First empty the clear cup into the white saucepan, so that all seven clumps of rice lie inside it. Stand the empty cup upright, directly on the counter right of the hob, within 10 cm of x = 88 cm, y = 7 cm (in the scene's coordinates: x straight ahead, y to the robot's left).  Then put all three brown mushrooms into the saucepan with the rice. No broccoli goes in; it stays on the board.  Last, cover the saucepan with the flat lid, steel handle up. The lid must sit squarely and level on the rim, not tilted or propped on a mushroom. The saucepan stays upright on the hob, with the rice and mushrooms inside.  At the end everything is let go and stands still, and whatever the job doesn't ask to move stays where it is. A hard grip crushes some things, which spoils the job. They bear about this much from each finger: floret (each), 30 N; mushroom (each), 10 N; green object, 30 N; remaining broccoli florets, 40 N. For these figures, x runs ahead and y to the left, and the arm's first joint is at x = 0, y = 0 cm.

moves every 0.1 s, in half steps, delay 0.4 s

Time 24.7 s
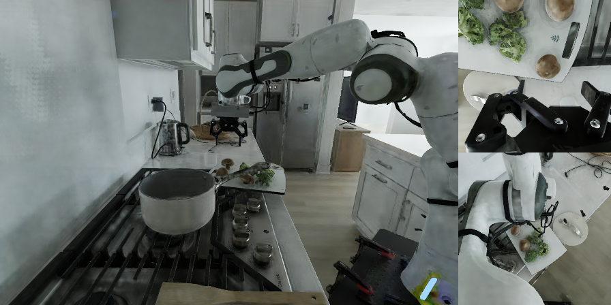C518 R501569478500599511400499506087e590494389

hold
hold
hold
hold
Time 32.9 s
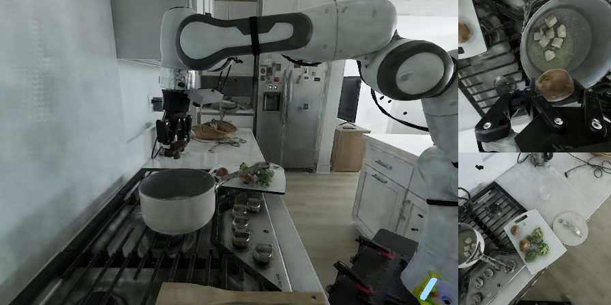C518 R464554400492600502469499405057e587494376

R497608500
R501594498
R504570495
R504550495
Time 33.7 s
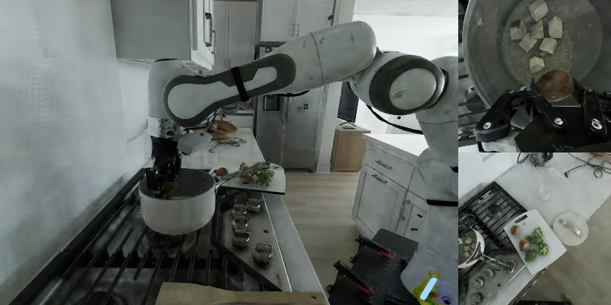C518 R459581393493600502473500404057e581500373

R503502497
R503502497
R505502497
R507498495
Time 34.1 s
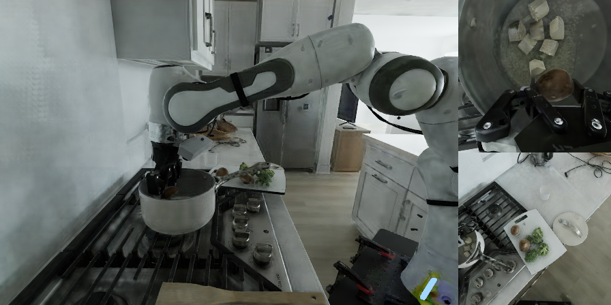C518 R459584393493600502473500404057e581500373

R508494496
R507494498
R506494499
hold
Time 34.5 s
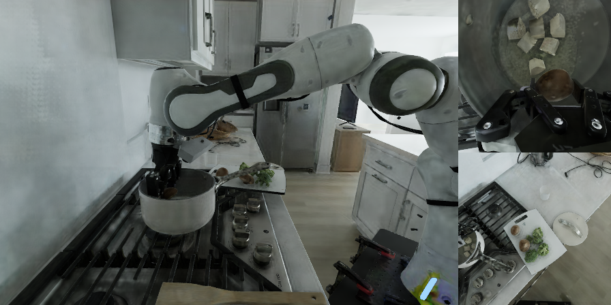C518 R458585393491600502473500404057e582500373

hold
R497504503
R496504502
R496502502
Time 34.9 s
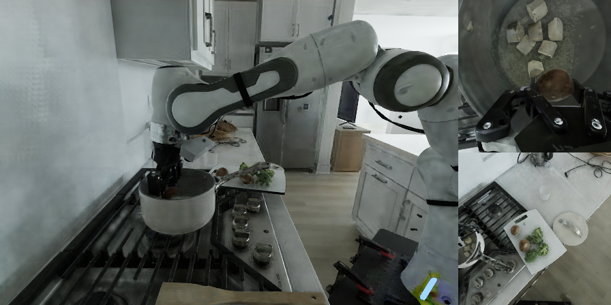C518 R459584392491600502474499404057e583498372

R496502502
R496502502
R496502502501500498508
R496502502501500498508
R494502501500500500507
R496502499
R496502499
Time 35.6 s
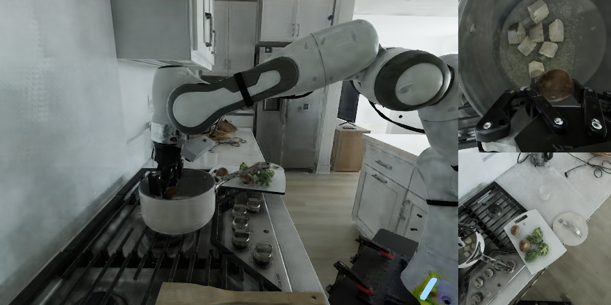C518 R460584392491600502474500404057e583498372

R496502499
R496502499
R496500499
hold
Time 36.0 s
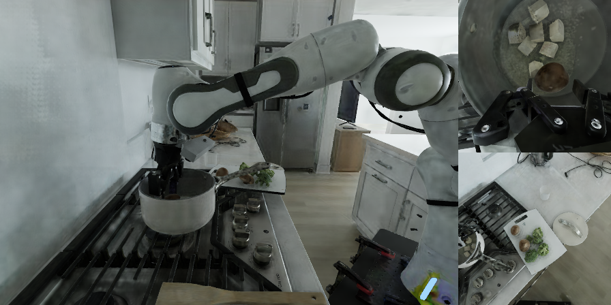C518 R460584392491600502474500403065e583498372

hold
R500466500
R502432501
R504382501
R510342503
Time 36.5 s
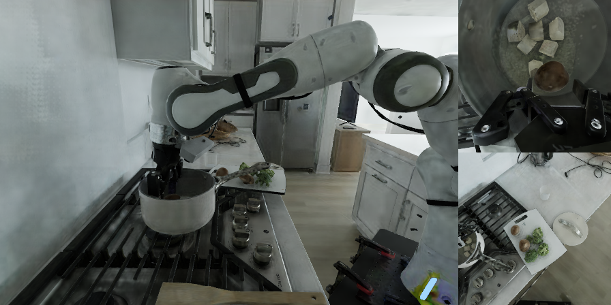C518 R459584392491600503474500403065e583499372

R539340535500516497500
R566356568500530497500
R597412605500548497500
R621462627500558497500
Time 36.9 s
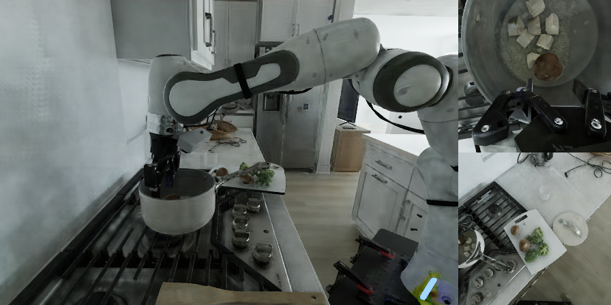C518 R457575392490599502475500403065e583498373

R636504634498564496500
R641524634497564497500
R634540627497564500500
R628548625497562503500
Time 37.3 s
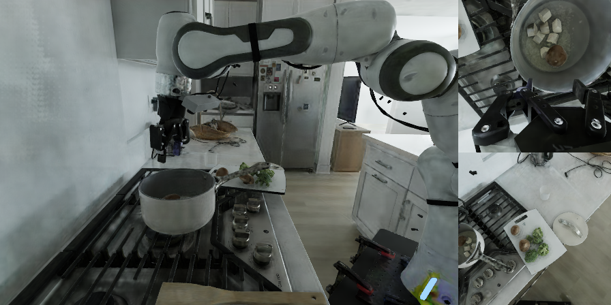C518 R463555402490599505462501408065e588493375

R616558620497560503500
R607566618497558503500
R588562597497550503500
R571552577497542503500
